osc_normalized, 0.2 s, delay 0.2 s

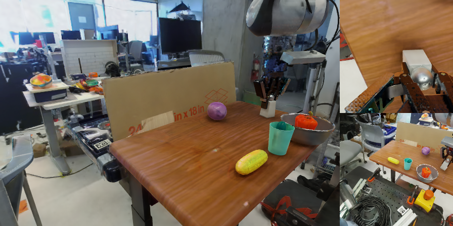R 595 -213 42, -1 0 -100, 22 98 0, 31. Camera 275 431 253, 76 -55 -35, -59 -81 -1

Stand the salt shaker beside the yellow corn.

[-0.020, 0.010, 0.088, 0.002, 0.004, 0.003, 1.00]
